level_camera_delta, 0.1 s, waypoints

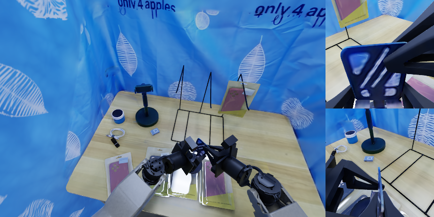R 162 546 281, -57 32 76, 82 12 56, 6. L 142 590 290, 83 30 47, 50 0 -87, 56. Base. Camera 708, 0 75 66, 100 0 0

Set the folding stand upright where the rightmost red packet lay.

R498500499500500500494 L501500499499499501524 B500501499
